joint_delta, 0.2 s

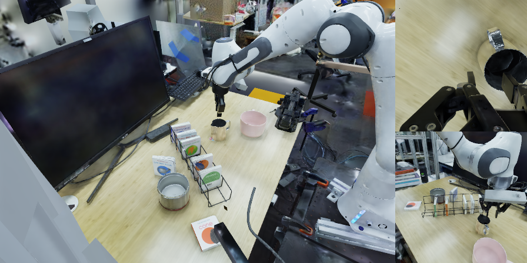R joints -9 28 -3 -105 1 136 -53, 640 -140 126, 2 -3 -100, -63 78 -4, 36. Camera 189 731 798, 42 -65 -63, -84 -55 0

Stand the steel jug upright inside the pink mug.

R500511500496503521508499
